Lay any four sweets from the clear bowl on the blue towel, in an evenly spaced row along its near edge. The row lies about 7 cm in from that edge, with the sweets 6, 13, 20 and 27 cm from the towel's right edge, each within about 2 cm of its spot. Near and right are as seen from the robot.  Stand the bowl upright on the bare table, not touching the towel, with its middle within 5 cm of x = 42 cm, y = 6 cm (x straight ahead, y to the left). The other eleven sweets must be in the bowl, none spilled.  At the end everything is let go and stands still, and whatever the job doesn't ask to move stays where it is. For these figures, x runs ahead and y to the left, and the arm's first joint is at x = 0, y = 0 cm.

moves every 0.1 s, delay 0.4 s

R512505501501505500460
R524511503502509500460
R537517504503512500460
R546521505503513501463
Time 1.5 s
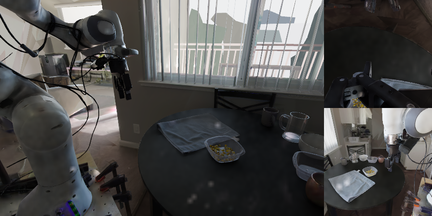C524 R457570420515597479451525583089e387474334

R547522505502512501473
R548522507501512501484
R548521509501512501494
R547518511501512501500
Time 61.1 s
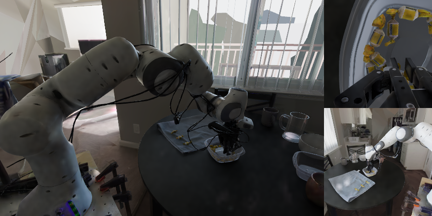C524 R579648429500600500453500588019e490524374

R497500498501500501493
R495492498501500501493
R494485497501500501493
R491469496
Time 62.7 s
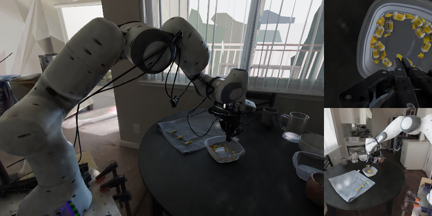C524 R578626427502600500452501588007e484508371

R493493499
R496495499
R497498500
hold
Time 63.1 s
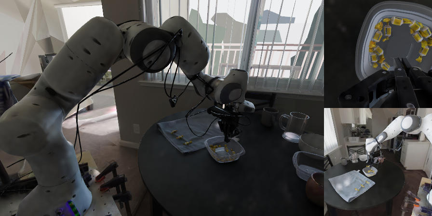C524 R576626427500600500453500588007e483507370

R501502500
R502502500
R502502501
R502502501
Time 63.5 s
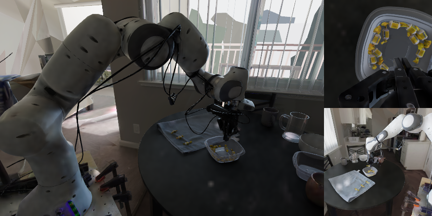C524 R574624426499600500453499588007e483506370

R502502501
R502502501
R502502501
R502502501
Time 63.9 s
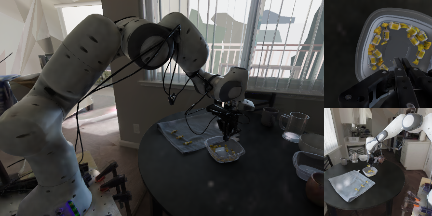C524 R574624426499600500452499588007e483506370

R494502509500504500493
R485503517500506500493
R475504527500508500493
R468504534499509499493
R466502535499509498493
R464500534499509498493
R464498531499510498493
R466497528499510498493
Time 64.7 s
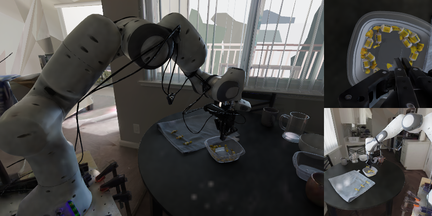C524 R569626432497600501456498590007e482505372

R466497528499510497493
R465497528499509497493
R465497527499509497493
R465498528499509498493
